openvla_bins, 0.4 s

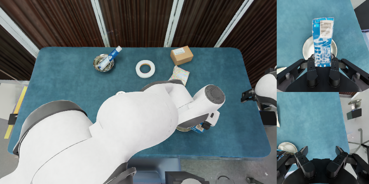R 504 50 659, 3 38 93, 96 26 -14, 85. L 240 137 774, -1 40 92, -53 78 -34, 40. Camera 831, -1 -38 -92

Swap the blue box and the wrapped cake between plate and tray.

128 128 128 128 128 128 255 128 130 134 128 128 128 118
